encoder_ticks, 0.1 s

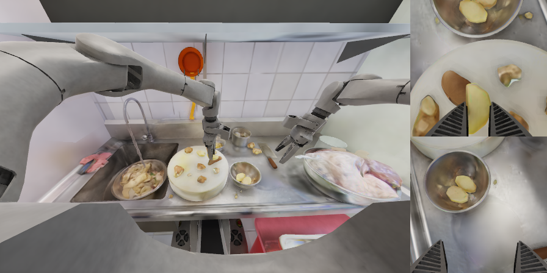R joints 34 -80 -127 -96 30 -29 73, 225 -376 196, 3 31 -95, 94 -32 -8, 98. L joints -21 13 117 -87 -40 40 -56, 271 -16 151, 4 -5 -100, -93 36 -6, 29. Base. Camera -233 24 618, 84 0 -55, 0 -100 -1
2439,1141,599,957,2391,1723,2877,98,1804,2201,3380,1062,1594,2505,1407,29,0,0,2048

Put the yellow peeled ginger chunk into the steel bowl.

2439,1141,599,957,2391,1723,2877,99,1813,2171,3359,1023,1598,2505,1451,0,0,0,2048
